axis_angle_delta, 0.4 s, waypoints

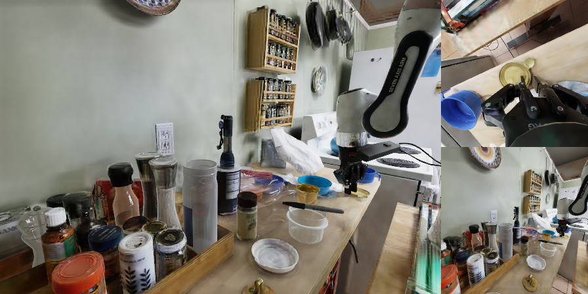R 272 -120 22, -7 -14 -99, 42 89 -15, 24. Camera 106 730 330, 68 -71 -21, -72 -69 0

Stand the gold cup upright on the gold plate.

position: 3.6 4.9 8.0; rotation: -0.41 0.64 0.64 0.8
